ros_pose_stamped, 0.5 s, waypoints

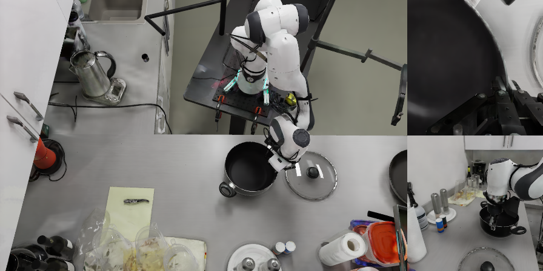R 444 258 102, 0 -7 -100, -23 97 -7, 4. Camera 1078 138 1518, -43 -16 -89, -35 94 0
pose: {position: {x: 0.4436, y: 0.2581, z: 0.1016}, orientation: {x: 0.118, y: -0.992, z: 0.034, w: 0.004}}
gripper: {position: 0.0041}

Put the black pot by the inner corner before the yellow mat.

pose: {position: {x: 0.4433, y: 0.2579, z: 0.1276}, orientation: {x: 0.128, y: -0.991, z: 0.026, w: -0.005}}
gripper: {position: 0.0000}
